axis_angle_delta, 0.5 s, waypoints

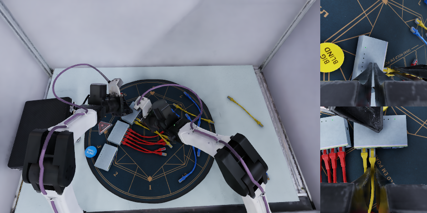R 414 102 31, 42 69 -59, 85 -52 0, 6. L 467 169 45, 52 -56 -64, -27 -82 51, 0. Camera 63 48 837, 47 -2 -88, 0 -100 2

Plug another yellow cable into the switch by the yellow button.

right position: 1.0 1.9 1.2; rotation: 0.75 -0.65 0.13 3.3; gripper: 0.0
left position: -1.7 0.6 -2.3; rotation: 0.35 0.94 0.07 6.1
